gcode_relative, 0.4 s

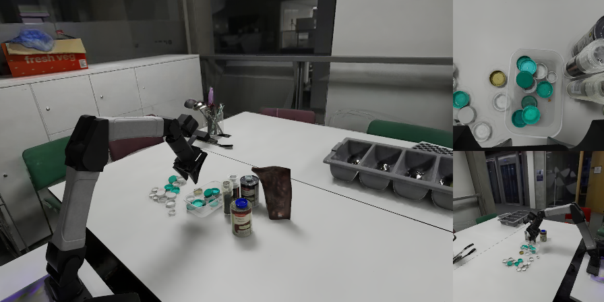R 467 51 143, 47 6 -88, 10 -99 -2, 45. Camera -49 -652 640, 65 64 -41, 68 -73 -6

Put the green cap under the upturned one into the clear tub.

M2
